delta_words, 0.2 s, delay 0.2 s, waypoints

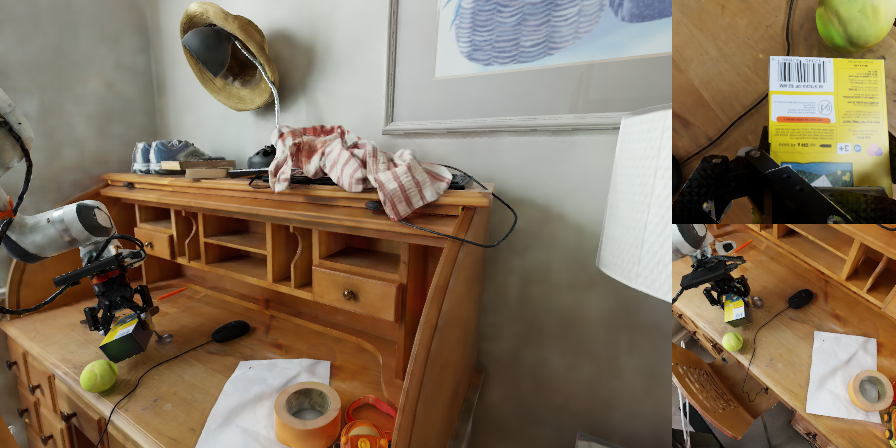R -494 417 722, 41 85 -34, -91 36 -21, 75. Camera 478, 0 20 98, 100 0 0

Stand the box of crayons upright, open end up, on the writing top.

R right 46 up 10 near 5 tipaway 22 cw 23 tipright 20 close 39
